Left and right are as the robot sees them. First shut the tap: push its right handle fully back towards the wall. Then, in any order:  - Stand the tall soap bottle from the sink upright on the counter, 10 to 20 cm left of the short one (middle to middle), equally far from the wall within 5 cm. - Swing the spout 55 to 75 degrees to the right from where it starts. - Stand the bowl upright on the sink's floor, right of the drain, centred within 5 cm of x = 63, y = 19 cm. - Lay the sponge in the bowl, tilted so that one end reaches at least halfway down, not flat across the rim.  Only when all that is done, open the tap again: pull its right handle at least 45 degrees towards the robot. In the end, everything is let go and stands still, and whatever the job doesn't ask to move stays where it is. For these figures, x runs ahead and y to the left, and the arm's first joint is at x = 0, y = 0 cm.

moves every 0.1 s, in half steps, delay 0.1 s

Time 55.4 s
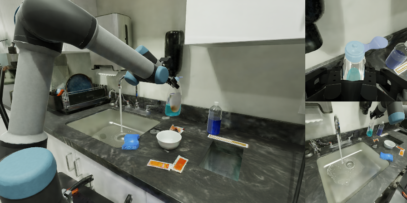C516 R538549471568565534545500411032

R605558461
R587550467
R520512493
hold
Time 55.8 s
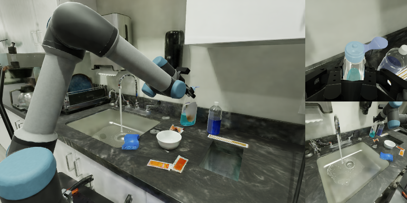C516 R556559464568565535546500411032

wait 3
R499504502
R499506502
R499506502
R500506500
R498508499
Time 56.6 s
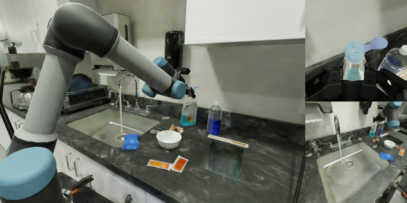C516 R556560465568564535546500411032

R498510499
R498508499
R498508499
R498506499
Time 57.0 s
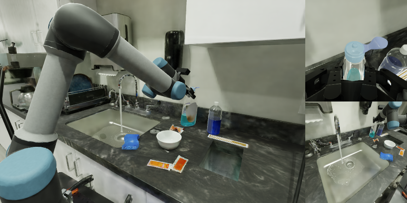C516 R557560465568564535546500411032

R498508499
R498508499
R498508499
R498508499
R496508499
R498506499
R498504499
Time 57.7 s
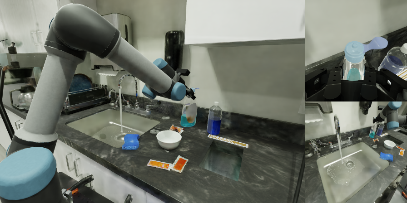C516 R556562465568565535546500411032

R500504500
R500504500
R500506500
R498506499
R498508499
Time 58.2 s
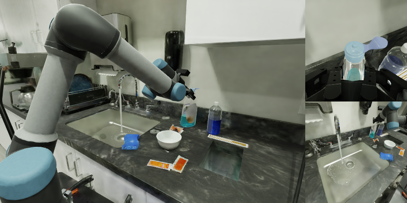C516 R556562465568564535546500411032

R498508499
R500500500
hold
hold
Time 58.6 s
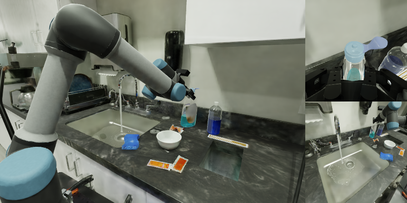C516 R556562465568564535546500411032

hold
R500500500500500500540
R500500500501500498540
R500500500501500498540
